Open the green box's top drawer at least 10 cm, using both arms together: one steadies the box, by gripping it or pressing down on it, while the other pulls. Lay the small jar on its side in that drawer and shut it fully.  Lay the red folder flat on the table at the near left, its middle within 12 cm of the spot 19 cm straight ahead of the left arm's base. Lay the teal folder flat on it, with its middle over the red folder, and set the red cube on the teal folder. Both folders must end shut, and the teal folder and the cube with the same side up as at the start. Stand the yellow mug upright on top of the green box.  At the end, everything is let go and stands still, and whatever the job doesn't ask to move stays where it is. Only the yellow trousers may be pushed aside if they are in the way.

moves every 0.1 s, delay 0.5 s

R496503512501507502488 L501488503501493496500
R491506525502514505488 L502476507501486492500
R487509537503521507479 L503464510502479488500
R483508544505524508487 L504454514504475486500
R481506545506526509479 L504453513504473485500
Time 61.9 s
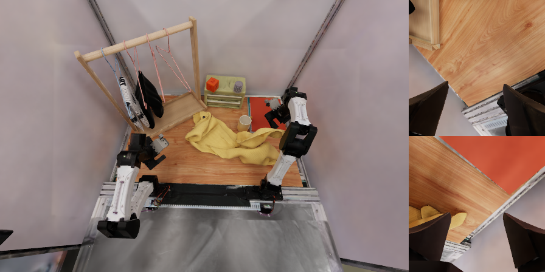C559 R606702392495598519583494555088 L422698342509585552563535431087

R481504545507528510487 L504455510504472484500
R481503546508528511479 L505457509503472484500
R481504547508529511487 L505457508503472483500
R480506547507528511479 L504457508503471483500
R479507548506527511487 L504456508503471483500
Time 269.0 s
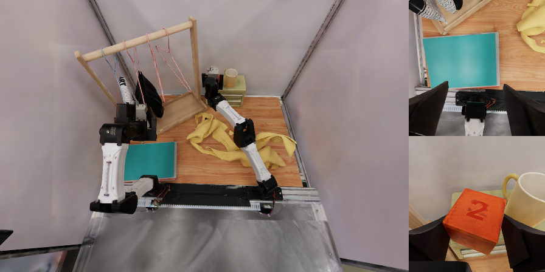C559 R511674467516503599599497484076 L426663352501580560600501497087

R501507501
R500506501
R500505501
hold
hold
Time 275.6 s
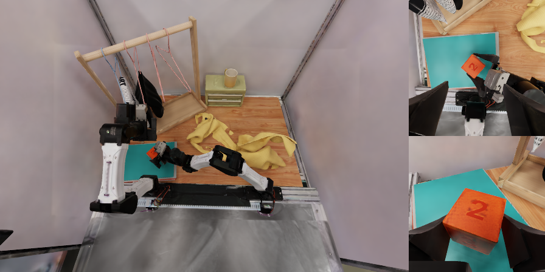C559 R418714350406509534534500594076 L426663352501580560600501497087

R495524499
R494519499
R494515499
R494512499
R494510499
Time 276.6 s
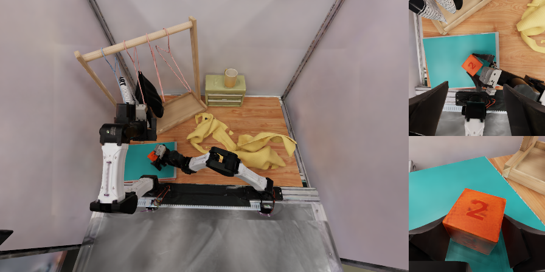C559 R417722350407514534534499594076 L426663352501580560600501497087

R501504500
R501504500
R501504500
R501504500
R501504500
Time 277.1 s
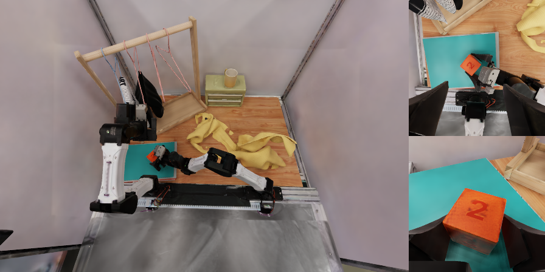C559 R416724349406511534534499594076 L426663352501580560600501497087

R501504500
R501504500
R501504500
R501504500
R501504500500500499514
R501504500500500499512
R501504499500500499512
R501502500
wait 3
R507491498
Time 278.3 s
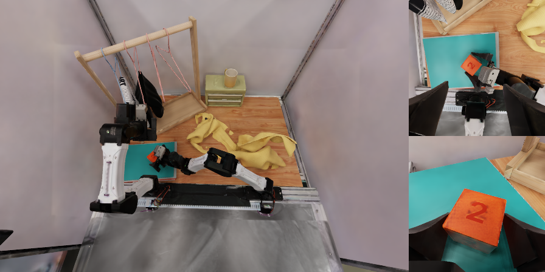C559 R416724349406511534534499594086 L426663352501580560600501497087

R514483495
R520475493
R522460492
R527450497501501502500
R532448502501502502500
R526458504
R529464509500504501500
R534470515500505499500
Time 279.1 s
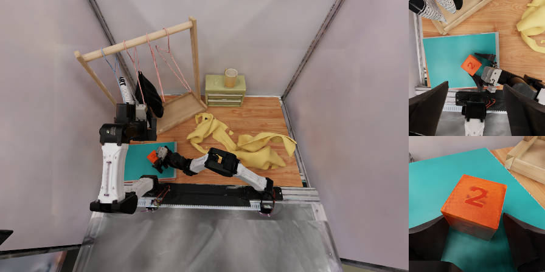C559 R420727348407516534534500594087 L426663352501580560600501497087

R537478516499506497500
R540472520499507497500
R540467520499507499500
R538471516499506499500
R540473516499506498500
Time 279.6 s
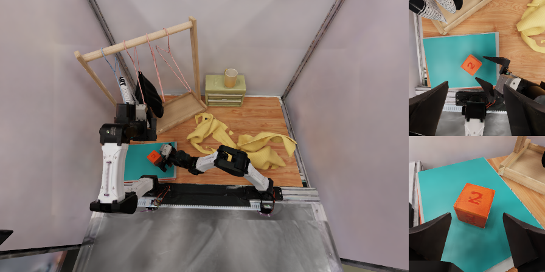C559 R429715346407515534534500594087 L426663352501580560600501497087

R538476515499506498500
R538480513498506497500
R529484511499505498500
R525485509499504498500
R523489508499504498500
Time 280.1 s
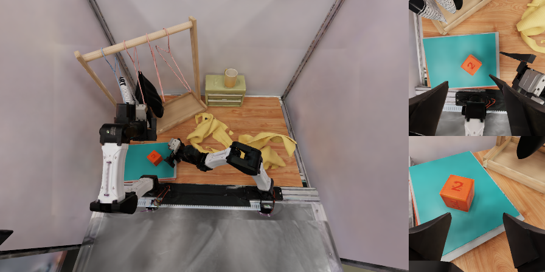C559 R442709351410520540540499592087 L426663352501580560600501497087

R524491508499504498500
R523489508499504499500
R520487508499503500500
R518488507
R517489506500503500500
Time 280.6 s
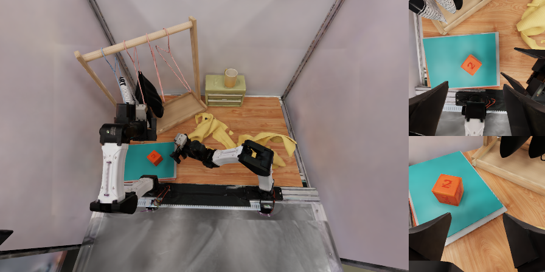C559 R451703355413523543544499590087 L426663352501580560600501497087

R517490505
R516490503
R514490504
R511490504
R509492503
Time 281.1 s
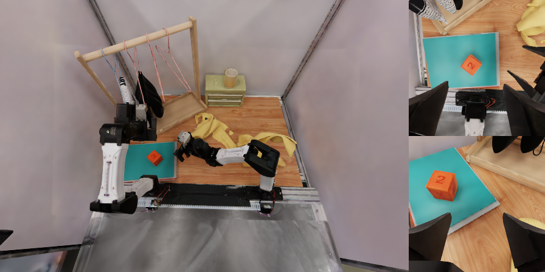C559 R456702357415526546547499588087 L426663352501580560600501497087

R508493502
R508493501
R508493501
R507493501
R504494501
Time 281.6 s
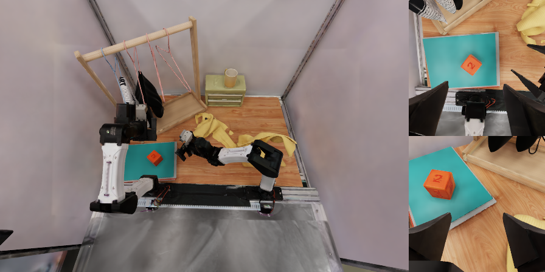C559 R459701357416527547548499588087 L426663352501580560600501497087

R501497500
hold
R500502500
R500502500
R500502500
